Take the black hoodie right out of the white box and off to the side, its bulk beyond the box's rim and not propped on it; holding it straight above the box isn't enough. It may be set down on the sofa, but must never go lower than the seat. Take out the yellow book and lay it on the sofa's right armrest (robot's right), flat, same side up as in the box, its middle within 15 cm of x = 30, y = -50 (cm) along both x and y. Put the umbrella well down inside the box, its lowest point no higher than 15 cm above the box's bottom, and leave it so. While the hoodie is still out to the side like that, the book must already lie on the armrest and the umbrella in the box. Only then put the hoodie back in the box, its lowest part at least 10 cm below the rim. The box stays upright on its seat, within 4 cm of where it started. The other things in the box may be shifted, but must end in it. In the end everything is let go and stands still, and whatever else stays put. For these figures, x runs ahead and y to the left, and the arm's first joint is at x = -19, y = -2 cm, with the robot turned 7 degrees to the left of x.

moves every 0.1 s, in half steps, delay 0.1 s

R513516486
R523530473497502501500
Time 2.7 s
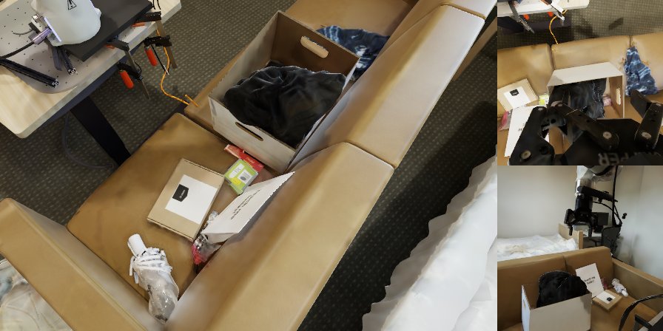C564 R471591444504598517568485572088e355510464

R545560445495504502494
R560584421492504503494
R575606400490506504490
R588618390489506506500
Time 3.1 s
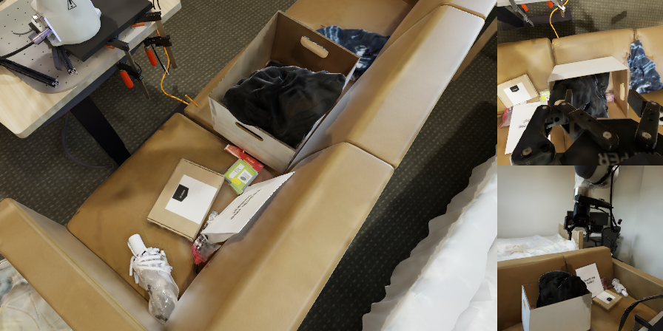C564 R478601436504599514569487571081e364509459

R595624384489506506492
R601624386489508506500
R602624387490510504491
R602622387490510504495
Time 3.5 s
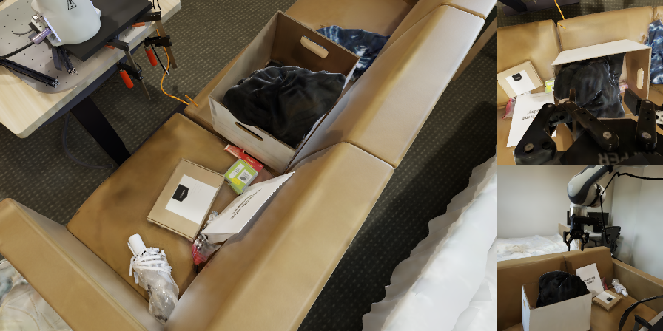C564 R490619419502600507571493570072e381512448

R598624392490510504491
R591628398490508504500
R578640414492508503494
R567648429494506504500
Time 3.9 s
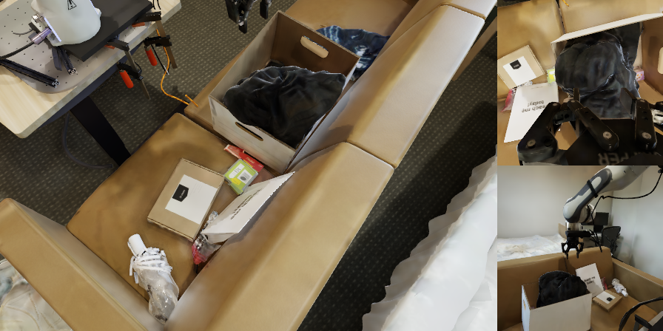C564 R502638405501600503573497568062e399520437

R548646449495506502500
R537638464495504502500
R525608478
R516578487
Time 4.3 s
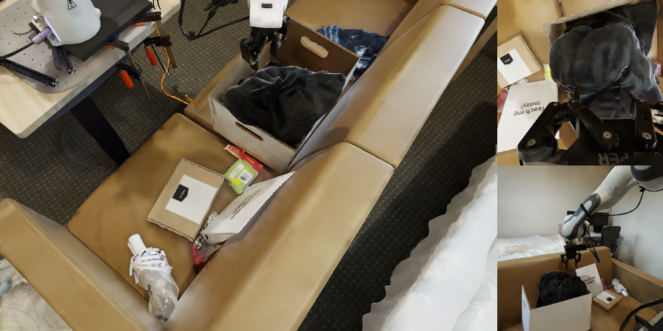C564 R507660399500600502574499567062e411530429

R510542491
R508516492
R504500491
R501496492
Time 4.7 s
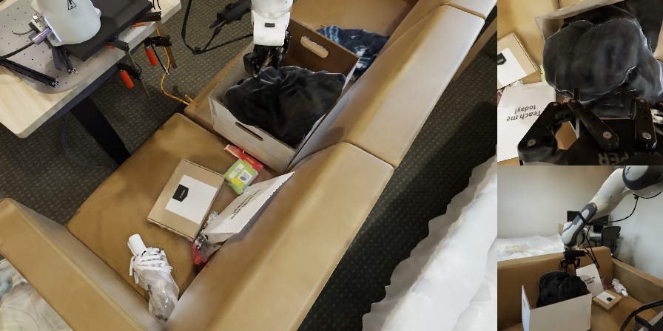C564 R509665399500600502574499567062e415534427

R499496491
R497498492
R498498495
hold
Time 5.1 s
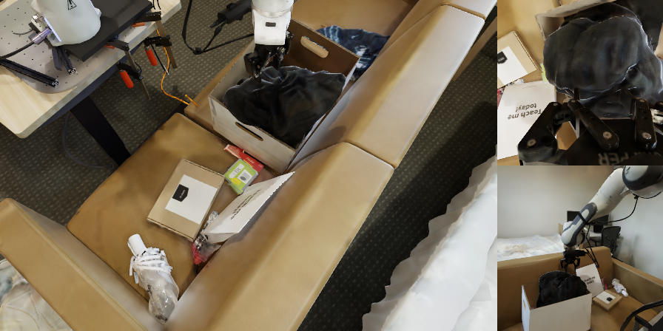C564 R509665398500600501575500566062e415534428

hold
hold
hold
hold
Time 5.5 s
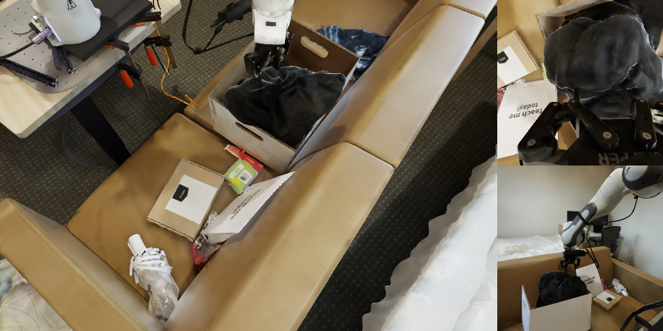C564 R509665398500600500575500566062e415534428

R494520504500508500515
R488542508500518500515
R490566509500516500515
R490584509500512500506
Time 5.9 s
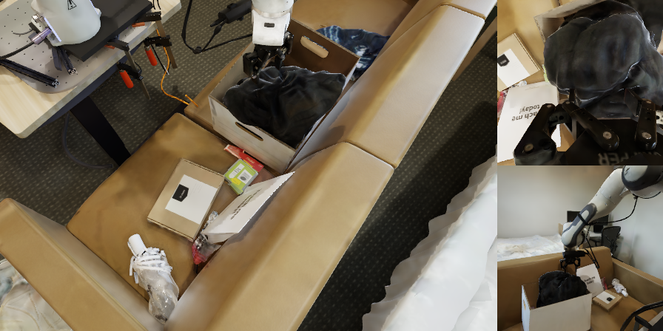C564 R508668398500600499579501562077e416535428

R496582505500508500500
R497572501
R503558497
R506548496
